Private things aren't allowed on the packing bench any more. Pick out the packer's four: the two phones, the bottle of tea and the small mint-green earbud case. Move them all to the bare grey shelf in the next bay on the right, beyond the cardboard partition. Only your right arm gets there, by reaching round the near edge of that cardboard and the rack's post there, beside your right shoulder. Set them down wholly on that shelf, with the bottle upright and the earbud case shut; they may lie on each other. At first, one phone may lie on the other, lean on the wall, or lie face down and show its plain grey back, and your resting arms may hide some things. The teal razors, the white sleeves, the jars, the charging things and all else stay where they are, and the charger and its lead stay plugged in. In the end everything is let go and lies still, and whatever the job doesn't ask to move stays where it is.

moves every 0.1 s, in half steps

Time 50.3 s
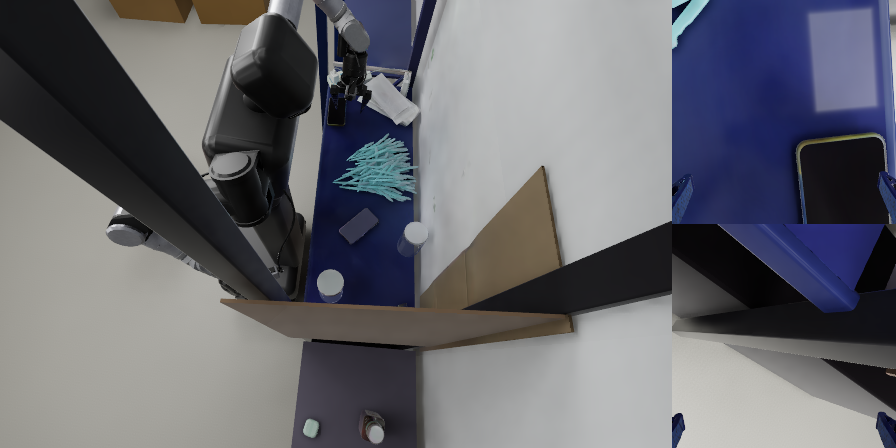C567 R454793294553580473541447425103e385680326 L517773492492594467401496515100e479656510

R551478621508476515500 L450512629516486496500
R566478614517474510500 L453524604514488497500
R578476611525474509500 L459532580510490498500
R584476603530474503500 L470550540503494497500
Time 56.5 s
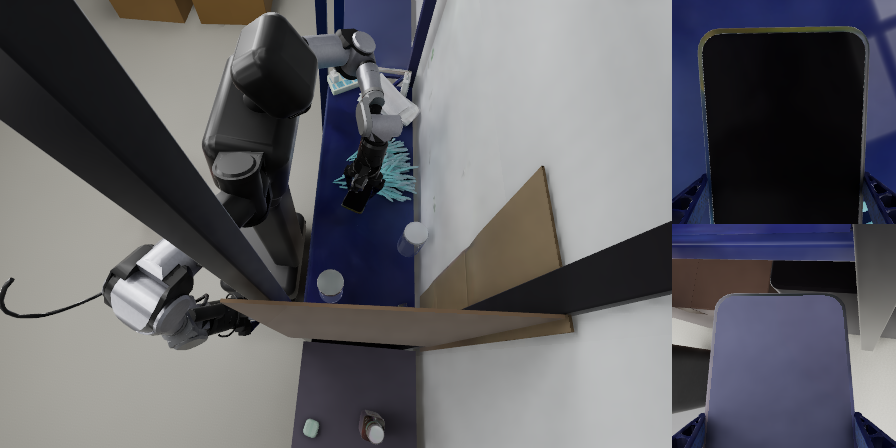C567 R441781288549583527506528404078e418654275 L525770386482593467411500546081e521693469

R463502371493500504490 L506564406507536488490
R483504368490498500490 L505584427512540491490
R498508369489498498490 L503592434514546490490
R520512378489500496490 L501588459511534493490
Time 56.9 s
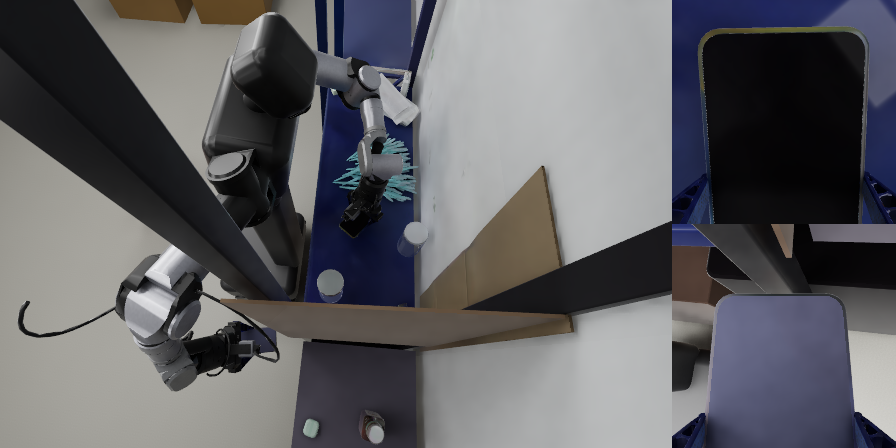C567 R438782261549585522506522403078e421660273 L526786370481596479429501571081e523700445

R535512389488500495490 L496574476507522496490
R567510402489500488490 L499554494504510499490
R587510407489500486490 L495534497
R609508421488502484490 L500516502500500500523
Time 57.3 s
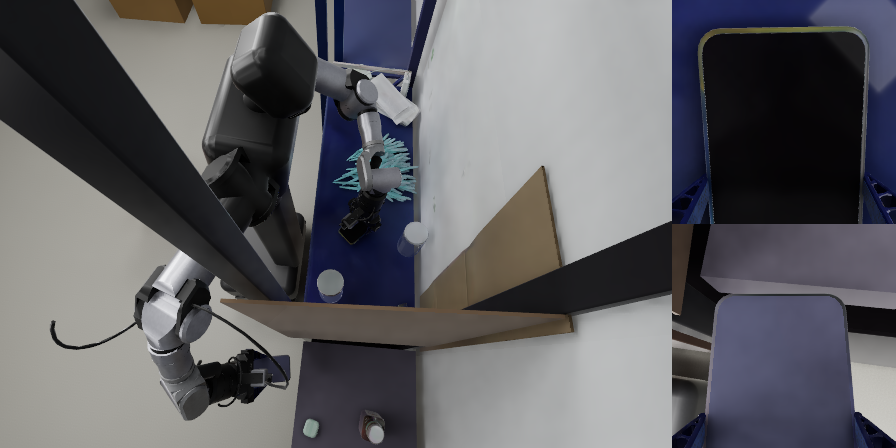C567 R452784241555582515506513401078e424670271 L526796368480597483434500576082e521703438

R617506431490504484490 L496506499500500500523
R625504448490506486490 L496502499500500500520
R630504457489506486490 L496502499
R634506474491508488490 L496502499
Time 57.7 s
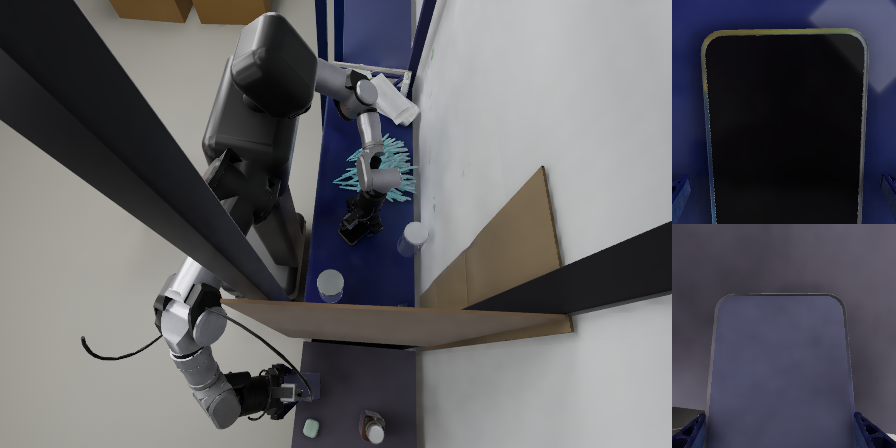C567 R477785230563578505502505400078e430677269 L526796368481597483434500575102e521703438

R635510487491512490490 L496504499
R614524506494512491490 L496502499
R599532518496514493490
R569538523499512496490
